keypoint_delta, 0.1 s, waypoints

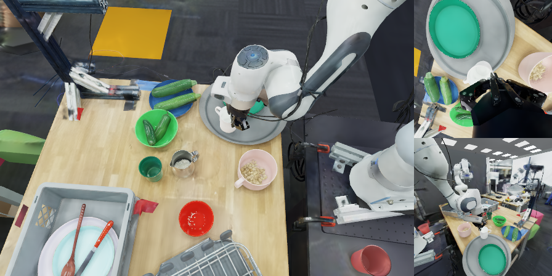R 92 799 461, -3 100 6, 41 7 -91, 4. Camera 909, 0 89 45, 100 0 0

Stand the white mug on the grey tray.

R517492503503501497500500505
